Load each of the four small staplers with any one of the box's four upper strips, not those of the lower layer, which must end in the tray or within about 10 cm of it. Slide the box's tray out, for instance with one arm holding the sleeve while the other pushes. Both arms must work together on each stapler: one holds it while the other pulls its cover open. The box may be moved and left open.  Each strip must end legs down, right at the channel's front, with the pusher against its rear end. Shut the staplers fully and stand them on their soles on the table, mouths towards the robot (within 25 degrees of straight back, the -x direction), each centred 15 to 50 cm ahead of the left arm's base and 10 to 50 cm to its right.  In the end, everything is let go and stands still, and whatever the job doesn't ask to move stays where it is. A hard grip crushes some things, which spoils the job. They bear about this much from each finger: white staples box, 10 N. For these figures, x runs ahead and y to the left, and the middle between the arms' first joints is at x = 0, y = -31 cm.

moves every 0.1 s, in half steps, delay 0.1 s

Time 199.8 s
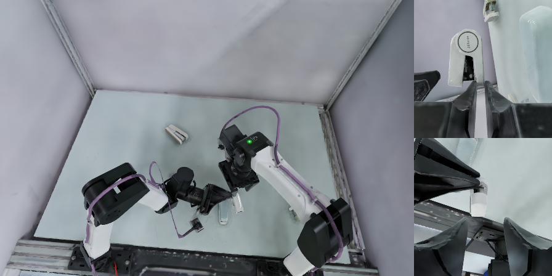C557 R531697328494600508592502539043 L526711326595520476484597519008

R484486505517502513500
R486482509517502511500
R487476513517502511500
R487472515517502511500
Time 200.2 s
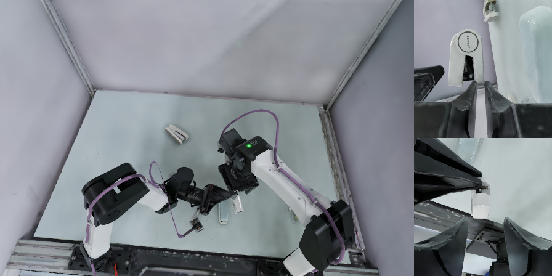C557 R531699327494599508592503539043 L526711326595520476484597519008

R487472515515502511500
R489472513515502511500
R489472513515502511500
R489474513515502509500
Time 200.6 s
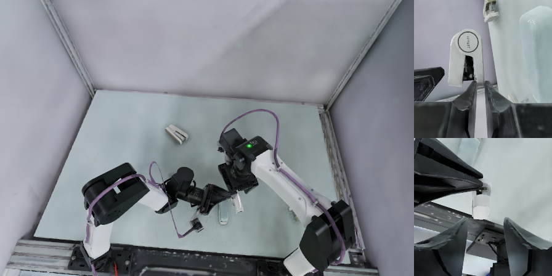C557 R530699327493599510592503539043 L526711326595520476484597519008

R492482508510502507500
R494492506
R496500504
hold
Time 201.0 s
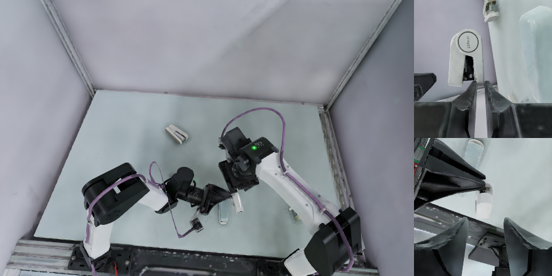C557 R529696328489598515592504538043 L526711326595520476484597519008

hold
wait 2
R492516506504506506500
R485530515511512513500
R488538509511512511500
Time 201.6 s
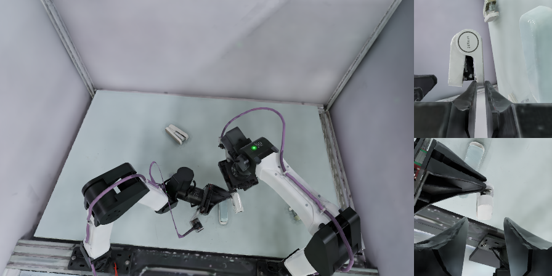C557 R529697329488598516593505537043 L526711326595520476484597519008

R496532500509510510500
R496522504506506506500
R496522504504502504500
R500524502
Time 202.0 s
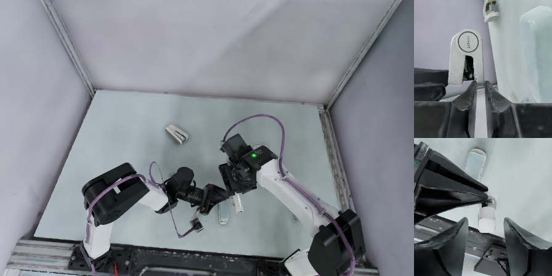C557 R528702329486597519594507533043 L526711326595520476484597519008

R504526496498500498500
R504518494
R502510496
R502508498
